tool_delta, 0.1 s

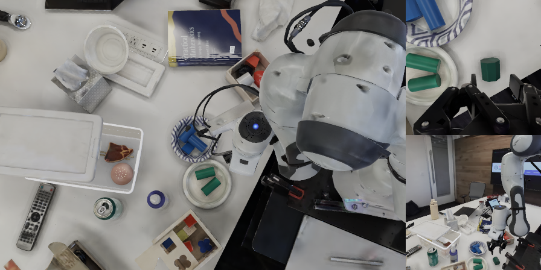R 126 1175 185, 3 100 0, 88 -2 47, 53. Camera 1264, 0 98 20, 100 0 0

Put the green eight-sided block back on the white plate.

R505500505502501493501
